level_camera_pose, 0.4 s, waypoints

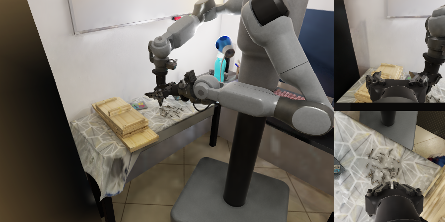R -31 627 1132, -1 100 -1, -36 -1 -93, 10. L -64 471 977, -76 29 58, 60 -3 80, 89. Camera 682, 0 51 86, 100 0 0
R492657533499600499464499407010 L484618494424529558560497580089

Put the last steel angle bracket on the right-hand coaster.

R494657531500600500467500406009
